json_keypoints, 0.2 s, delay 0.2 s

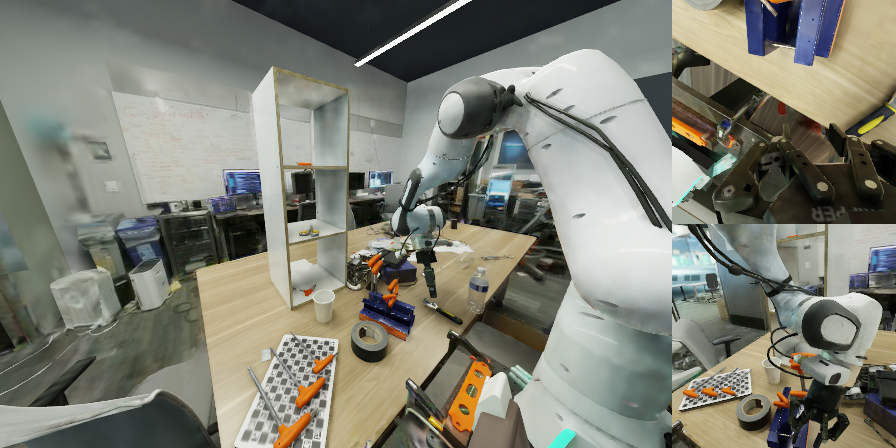R 349 -208 145, -44 20 -88, 38 -84 -38, 51. Camera 49 459 597, 78 -56 -27, -58 -81 0
{"arm": {"points": [401.1, -232.8, 250.2, 335.2, -178.6, 158.8, 362.0, -238.3, 131.5]}}

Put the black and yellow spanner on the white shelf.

{"arm": {"points": [461.4, -329.3, 181.0, 395.0, -282.3, 86.1, 390.1, -352.0, 80.8]}}
